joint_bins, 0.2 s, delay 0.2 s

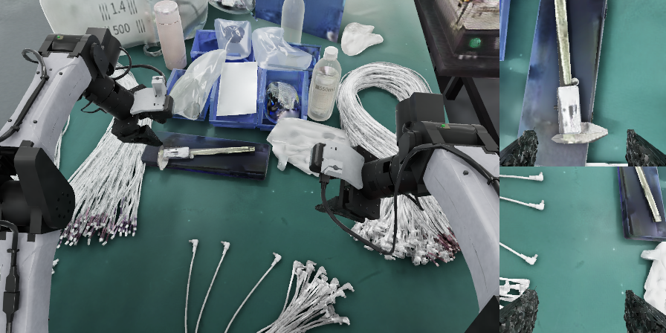R joints 2 99 86 -60 -39 -83, 370 -138 195, 21 63 -74, 97 -6 22, 59. L joints 4 143 147 -83 31 87, 517 209 143, 19 -50 -85, -98 -10 -16, 59. Camera 1 -59 716, 61 8 -79, 14 -99 0

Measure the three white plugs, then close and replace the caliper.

128 128 128 128 128 128 164 128 128 128 128 128 128 160
